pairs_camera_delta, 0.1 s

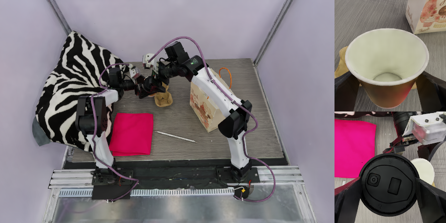R -69 -135 838, -83 17 53, 2 -94 34, 72. L -94 -139 1013, 96 -17 22, 27 81 -53, 76. Camera 952, -3 -50 -87

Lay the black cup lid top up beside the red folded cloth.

R: position x=+2 y=+17 z=+25 rotation rx=-1.6 ry=+2.6 rz=+3.5 grip=-6 | L: position x=+18 y=-45 z=+25 rotation rx=+2.1 ry=-2.7 rz=-8.7 grip=-3
